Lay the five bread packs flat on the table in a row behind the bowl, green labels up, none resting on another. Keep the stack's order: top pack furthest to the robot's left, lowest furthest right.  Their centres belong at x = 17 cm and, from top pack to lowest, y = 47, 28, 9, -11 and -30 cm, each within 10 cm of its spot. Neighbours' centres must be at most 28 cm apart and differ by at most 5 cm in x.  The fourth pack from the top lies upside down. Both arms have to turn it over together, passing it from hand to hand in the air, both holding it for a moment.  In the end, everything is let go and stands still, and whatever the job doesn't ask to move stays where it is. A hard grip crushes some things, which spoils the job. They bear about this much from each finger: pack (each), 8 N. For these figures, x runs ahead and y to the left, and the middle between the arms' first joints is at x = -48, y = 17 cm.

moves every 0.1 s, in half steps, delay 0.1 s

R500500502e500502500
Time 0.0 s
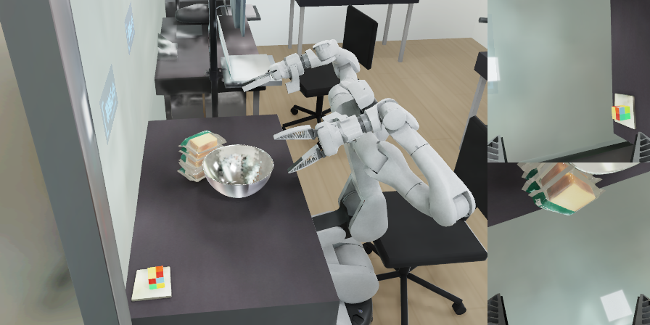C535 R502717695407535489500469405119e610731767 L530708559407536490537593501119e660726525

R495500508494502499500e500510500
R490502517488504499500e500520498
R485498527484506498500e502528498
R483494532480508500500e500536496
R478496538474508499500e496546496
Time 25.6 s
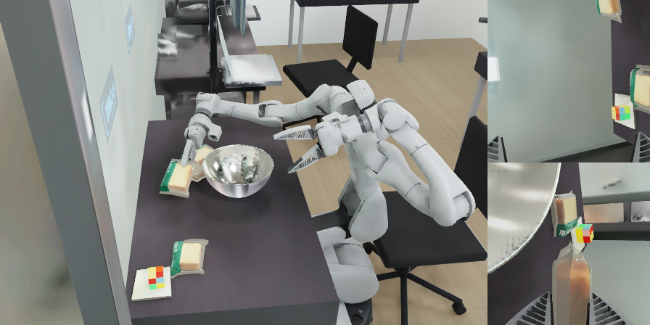C535 R446773629478537410491407464032e533769716 L530708559407536490537593501119e660726525

R506512382528476499500
R510514382532476499500
R510518406532482501500e455406413
R511522429532486501500e470414423
R497518466518494502500
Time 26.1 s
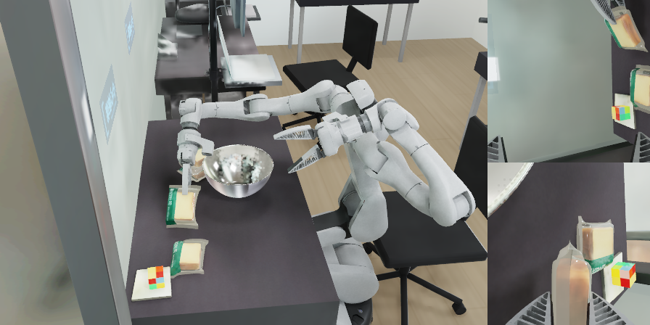C535 R449783603496562422497422438032e519751694 L530708559407536490537593501119e660726525

R500518482506496503500
R502532496
R502530498e501506510
R504520500e501504514
R495496506
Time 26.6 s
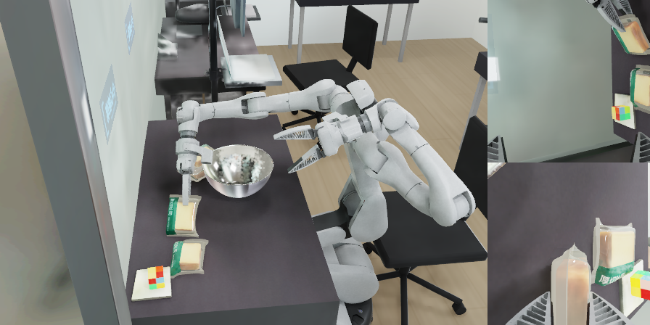C535 R449790599497567426499426433032e518746688 L530708559407536490537593501119e660726525

R498492500
R500494498
R502496496
R502496496
R502496498
hold
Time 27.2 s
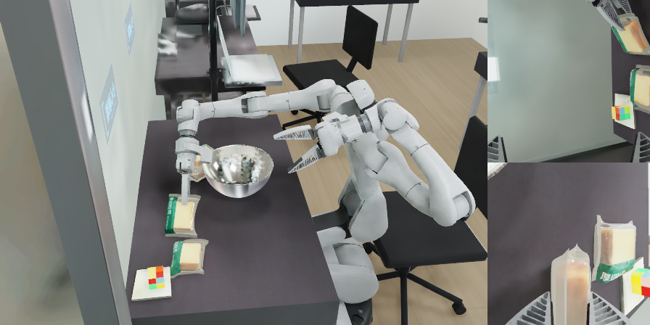C535 R449790600497567426499426433032e517746689 L530708559407536490537593501119e660726525

hold
hold
hold
R500502500500500500540
R500504500500500500540
R500510500500500500540
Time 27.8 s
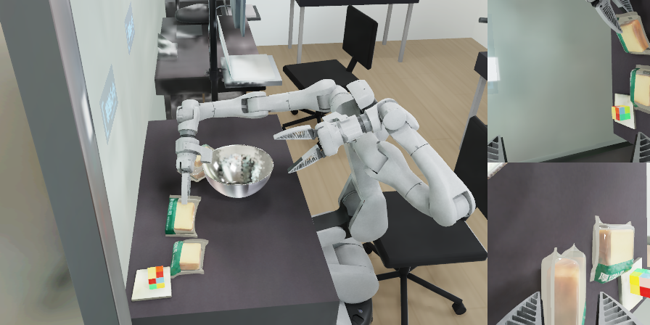C535 R449789600497566425499425434059e517746689 L530708559407536490537593501119e660726525

R500516502500500500540
R500520504500500500540
R500520504500500500523
R500518504502500500508
R500514504
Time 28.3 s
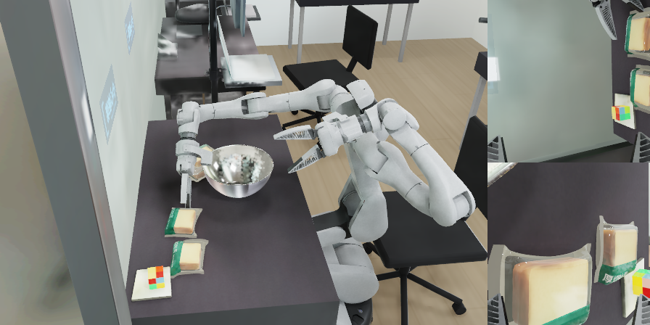C535 R449792600497566425499425434118e518747690 L530708559407536490537593501119e660726525

R499492514498502500500e499504528
R498474524496504500500e499504546
R479456550486512501500
R469448567478520502500
R467456583474528503500
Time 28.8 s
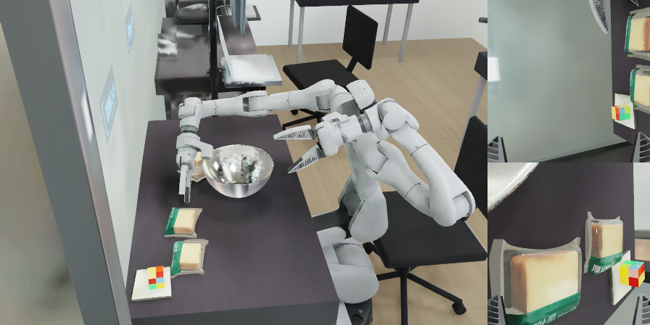C535 R447784605493559420497420441119e520751701 L530708559407536490537593501119e660726525

R471466589471530505500
R476480598478532504500
R481488603482536502500
R491488606488536503500
R501492609494536499500
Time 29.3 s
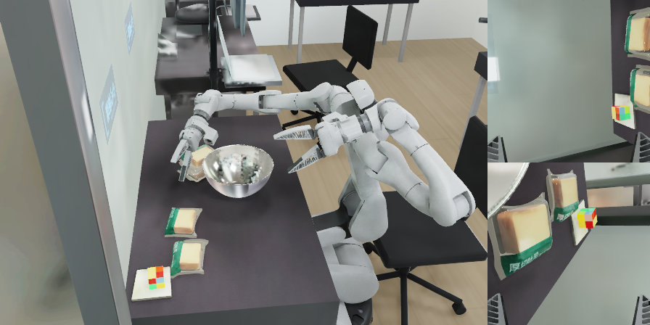C535 R440771627466538414488408464119e536763730 L530708559407536490537593501119e660726525

R513490612502536496500
R522492615509538493500e595476590
R533492610515536487500e583460575
R544506601520532480500
R539502586522526482500
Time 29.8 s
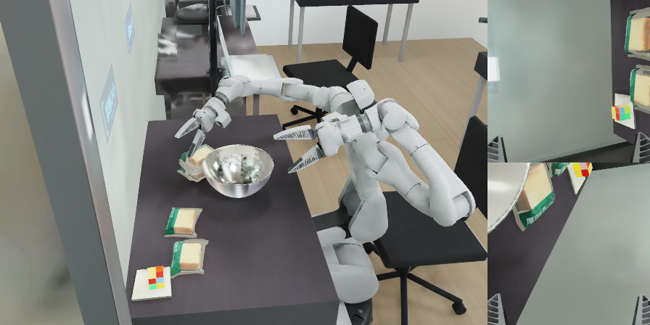C535 R444761654442542430474409467119e558759752 L530708559407536490537593501119e660726525

R533500574520522484500e526464523
R525496555514518485500e506498503
R521508532507512487500
R511502513505506494500
R502502504e496508496
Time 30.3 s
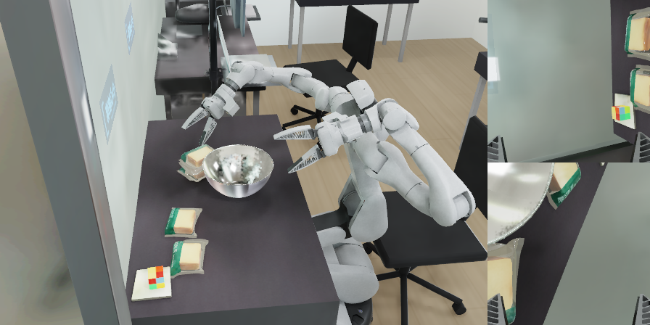C535 R451759669438557446458418461119e564750758 L530708559407536490537593501119e660726525

Re494512495
R496496502
R496496504
R496496504
R498498504
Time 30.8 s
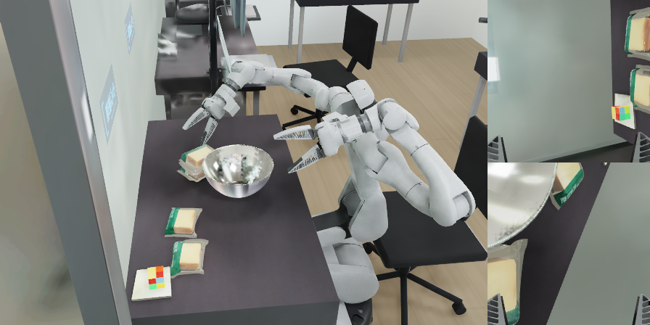C535 R452760668439558447457419461119e563751757 L530708559407536490537593501119e660726525

hold
hold
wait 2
R485508488497494506500
R468514477493486511500
R456512461493488509500e458558458
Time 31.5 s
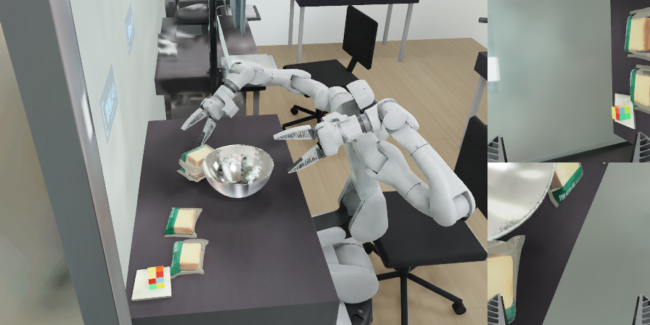C535 R449761668438556445460417461119e562753756 L530708559407536490537593501119e660726525

R447506452497492506500e437552445
R446494440498496500500
R443486444500502496500
R451490451503508492500
R458498458505510488500
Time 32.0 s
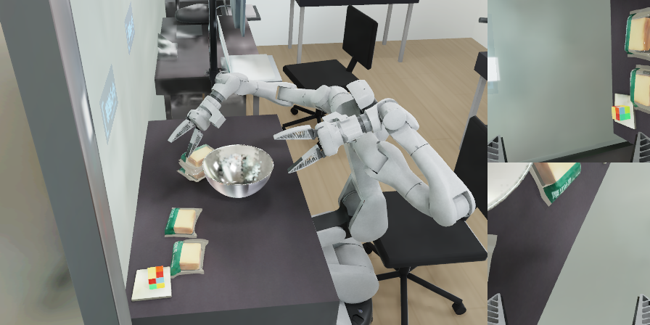C535 R437768657441558444459418459119e548762744 L530708559407536490537593501119e660726525

R471514469505508492500e464482476
R482524478e492488499
R486530495
R492540495
R511530509
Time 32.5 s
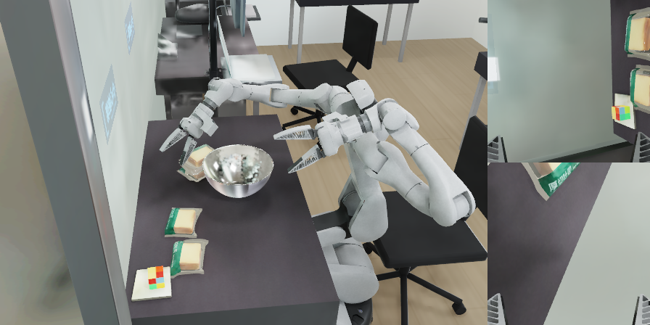C535 R431774651441562448454421459119e542761739 L530708559407536490537593501119e660726525

R526512519
R532500523e530480539
R534500524e532476541
R529498529
R531498527
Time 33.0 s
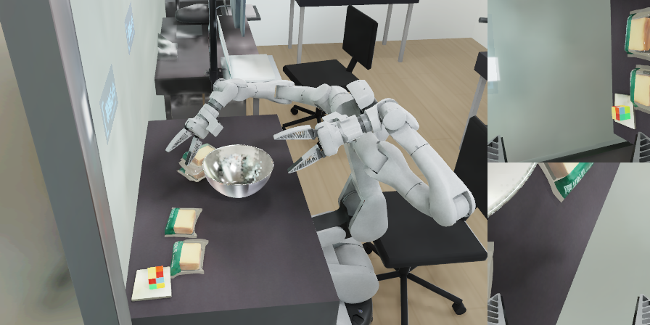C535 R437776656441562448454421459119e548759746 L530708559407536490537593501119e660726525

R530500523
R526502521
R528482521498500500500
R532462523496500502500
R531448527496498504500e534486524
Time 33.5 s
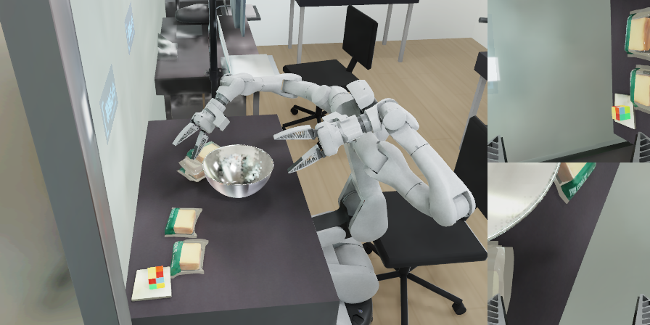C535 R443772662440560448455420460119e556754753 L530708559407536490537593501119e660726525

R533442532495496506500e536492520
R535444532489488505500
R530434539487484507500
R531442547487484509500e526526501
R537456548487486509500e516566484
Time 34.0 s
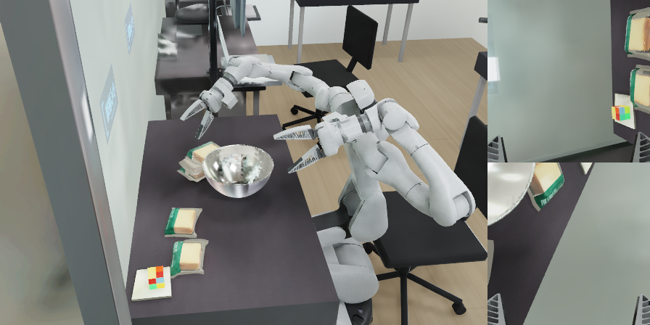C535 R450749671439549438466413464119e565750758 L530708559407536490537593501119e660726525

R548490545481490508500
R552500545481494510500
R560536546483496508500
R562546544483500510500
R566566539483504510500e604594464
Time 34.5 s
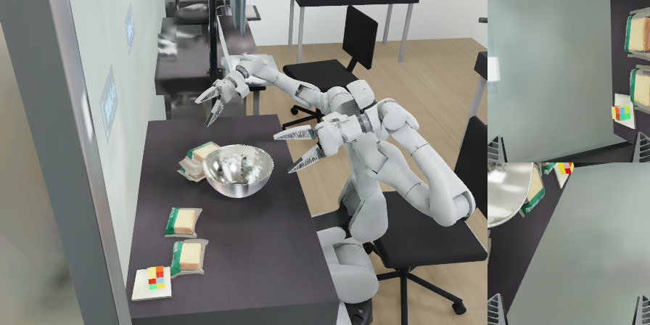C535 R462744685437532429479405475119e575769752 L530708559407536490537593501119e660726525

R571580537483508510500e617590454
R569598531485510509500
R566600527487512509500
R552590519489510509500
R541584512491510507500
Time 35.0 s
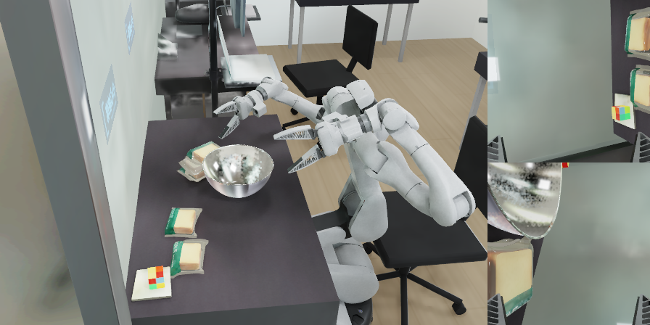C535 R477764694429517432488402487119e599791738 L530708559407536490537593501119e660726525

R522568502494506503500
R507554493496502502500
R488542483
R475528473
R465512466
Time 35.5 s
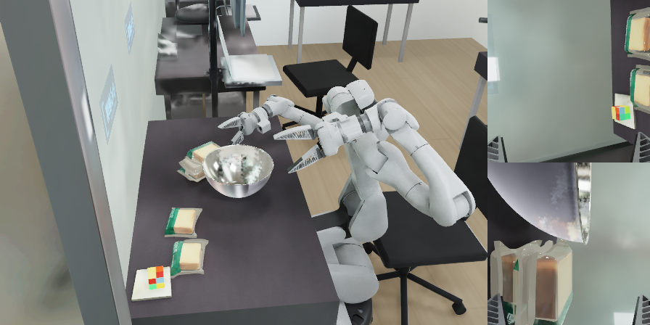C535 R479780693426514435490401490119e606799724 L530708559407536490537593501119e660726525

R461500464
R465494470
R470492475
R483492486
R494490495
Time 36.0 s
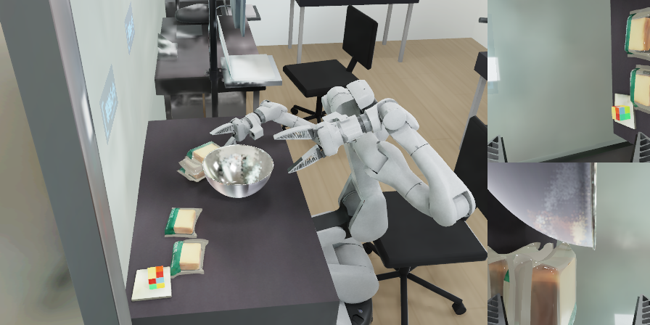C535 R471782686426514434490401490119e600801720 L530708559407536490537593501119e660726525

R498494498
R500494498
R500496498
R500496498
R500496498
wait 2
R500500498500500500460
R500502498500500500460
R500508500500500500460
